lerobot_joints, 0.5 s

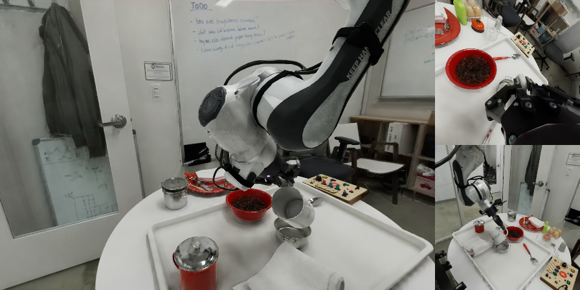R joints -5 47 27 -109 -77 108 -65, 568 39 173, 15 -73 -67, -70 -55 45, 17. Camera 225 436 415, 85 -46 -25, -48 -88 -3
{"j1.pos": -4.8, "j2.pos": 46.8, "j3.pos": 27.0, "j4.pos": -109.2, "j5.pos": -76.9, "j6.pos": 108.3, "j7.pos": -65.4, "grip.pos": 20}

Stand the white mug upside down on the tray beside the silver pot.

{"j1.pos": 3.2, "j2.pos": 48.7, "j3.pos": 20.1, "j4.pos": -107.9, "j5.pos": -73.1, "j6.pos": 92.7, "j7.pos": -44.1, "grip.pos": 0}
